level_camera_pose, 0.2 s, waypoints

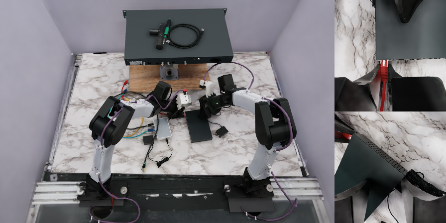R 180 931 511, -60 77 21, 67 34 66, 50. L 76 936 511, 84 54 12, 14 -1 -99, 12. Camera 965, 0 87 49, 100 0 0
R545733378440577521567534566050 L519734378584554512514499401012

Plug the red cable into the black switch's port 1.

R546733377439577520566535566050 L518734377584553511513500401000
